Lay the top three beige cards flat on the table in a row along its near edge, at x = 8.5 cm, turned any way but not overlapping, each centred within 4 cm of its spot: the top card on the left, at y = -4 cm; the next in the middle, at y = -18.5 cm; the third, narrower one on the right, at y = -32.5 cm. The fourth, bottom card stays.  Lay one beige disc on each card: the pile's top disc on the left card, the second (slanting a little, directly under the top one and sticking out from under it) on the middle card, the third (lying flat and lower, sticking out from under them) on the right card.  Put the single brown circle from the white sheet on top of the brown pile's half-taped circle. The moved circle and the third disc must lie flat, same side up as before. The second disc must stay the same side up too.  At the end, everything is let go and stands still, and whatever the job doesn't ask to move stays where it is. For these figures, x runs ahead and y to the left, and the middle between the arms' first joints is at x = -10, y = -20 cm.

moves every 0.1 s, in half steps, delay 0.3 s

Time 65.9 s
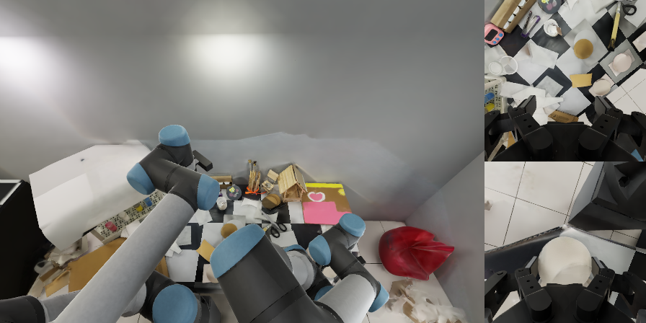C547 R588730322497599485405493470075 L455665362500600496572497431085

R504496503
R502496502
hold
hold
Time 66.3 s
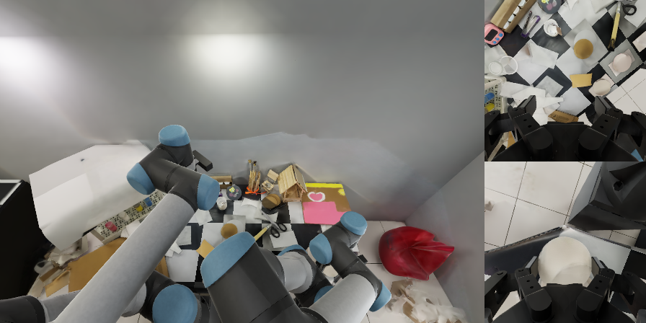C547 R588728322497599485405493470075 L455665362500600496572497431085

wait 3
R498500502
R491500506498494498490
R477500514498488498490
R463500521496480497490
R452500525494476499490
R442500528494470497490
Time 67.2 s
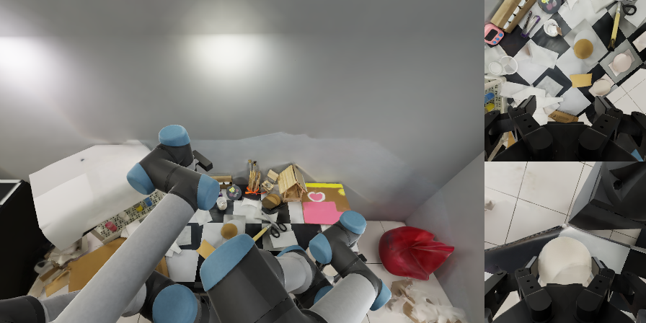C547 R586728323499599484406494467075 L455665362500600496572497431085

R432500528495466495490
R422502526495462493490
R417504521493460493490
R412504514495460493490
